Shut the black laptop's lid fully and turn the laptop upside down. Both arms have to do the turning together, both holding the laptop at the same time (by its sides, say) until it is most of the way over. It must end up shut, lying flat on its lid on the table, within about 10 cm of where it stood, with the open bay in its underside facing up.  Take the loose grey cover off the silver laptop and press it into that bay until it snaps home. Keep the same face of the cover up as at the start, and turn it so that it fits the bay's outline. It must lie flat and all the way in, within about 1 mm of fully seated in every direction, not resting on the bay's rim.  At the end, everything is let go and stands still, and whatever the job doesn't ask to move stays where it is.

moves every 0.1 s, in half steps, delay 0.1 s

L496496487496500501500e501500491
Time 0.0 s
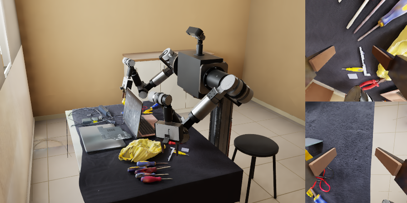C519 R441689801477597487468505595074e479691844 L524689581507600499412507547075e544682621

L480486452483504506500e504502467
L459468408466508511500e507502437
L443446371452510515500e513498405
L431420348440514517500e520492380
L421394341432520516500e529484362
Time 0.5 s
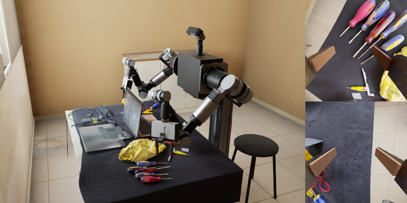C519 R441689801477597487468505595074e479691844 L513679557496595469414512550075e546681605

L411376350429526515500e540470350
L405368369430532512500e550458345
L407374396432534505500e561444345
L411394420437536500500e571432351
L420426442445538493500e578424365
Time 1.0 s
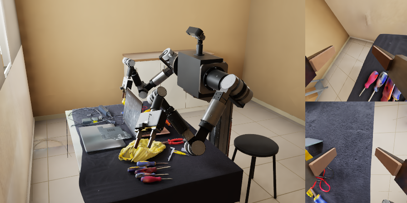C519 R441689801477597487468505595074e479691844 L487646523469555423428539558075e559670565

L435460456453536486500e581418381
L452494463463532483500e582414397
L473520463474528479500e580418417
L490536463481522479500e571426435
L503540465488516483500e560436453
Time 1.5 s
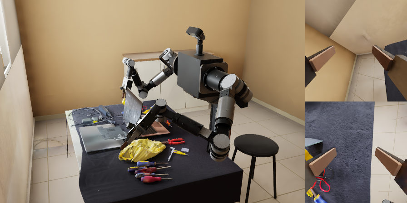C519 R441689801477597487468505595074e479691844 L472641512448533421456569558075e580649537

L510534472493510485500e544452469
L509520482495504491500e524472484
L504508492e509490495
hold
hold
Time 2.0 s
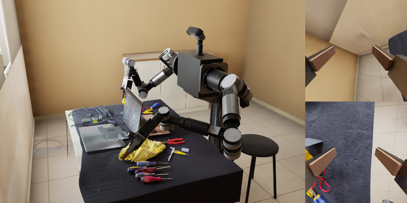C519 R441689801477597487468505595074e479691844 L473647507446533423466575557075e589640530

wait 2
L501502497e504500499
L505506490e516504497
L512512477500504500500e530508495
L520516466497506499500e549510490
L528516457495508497500e560508489
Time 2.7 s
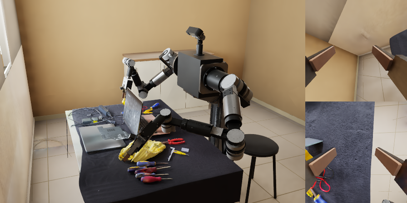C519 R441689801477597487468505595074e479691844 L474649503444533424467575557075e594640529

L531514452493510498500e570504490
L538512448489512497500e577498490
L541502451485514494500e584490492
L539492458483518493500e584480492
L533480466479522492500e584468494
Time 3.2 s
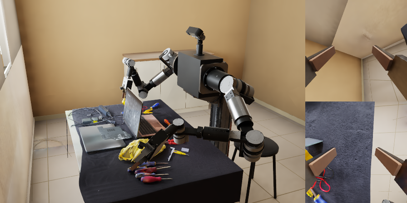C519 R441689801477597487468505595074e479691844 L483650491435527429476581553075e613639527

L528472482474526490500e578456495
L515464506471534488500e573444497
L502462533468538485500e560434497
L489466563467544481500e544426498
L474474595466552480500e527420498
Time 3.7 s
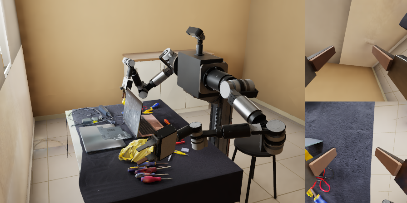C519 R441689801477597487468505595074e479691844 L486640494416518448500594533075e632625525

L466488627465556478500e508420499
L462508660467562475500e487422500
L466524686471566476500e472426499
L480556709472570473500e453436498
L496556720475572475500e443446500
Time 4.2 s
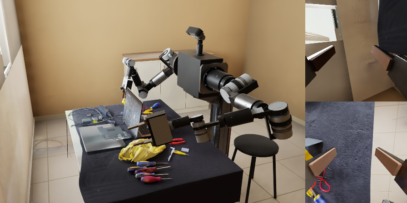C519 R441689801477597487468505595074e479691844 L477640538404529498529596493075e630605525

L519570725481572475500e433458501
L541578722486574475500e427474503
L563576713490572476500e423484504
L580568695493568479500e424496506
L591558676498562482500e428504506
